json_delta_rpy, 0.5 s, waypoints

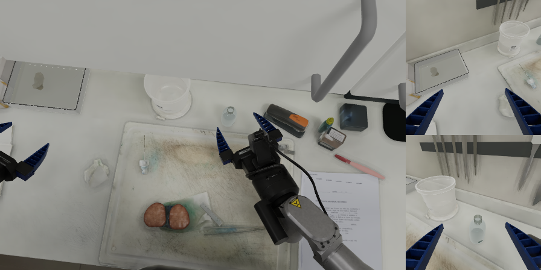R 472 -79 121, 83 48 -28, 50 -86 0, 102. L 349 414 218, 77 -30 -56, -38 -92 -2, 102. Camera 161 -22 986, 30 3 -95, 12 -99 0

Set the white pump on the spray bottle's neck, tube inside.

{"right": {"rotation": {"roll": 0.0, "pitch": -0.1, "yaw": 0.0}}, "left": {"position": {"x": 41.0, "y": -66.1, "z": 18.8}, "rotation": {"roll": -1.3, "pitch": -13.0, "yaw": -5.6}}}
